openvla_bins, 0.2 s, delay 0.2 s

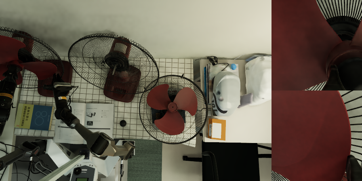R -437 -81 928, -30 -90 30, 67 2 74, 10. L -579 -93 792, -12 -86 49, 56 -47 -68, 45. Camera 1213, 0 -15 -99

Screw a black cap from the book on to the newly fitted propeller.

129 127 127 130 128 131 33 128 128 128 128 128 128 0
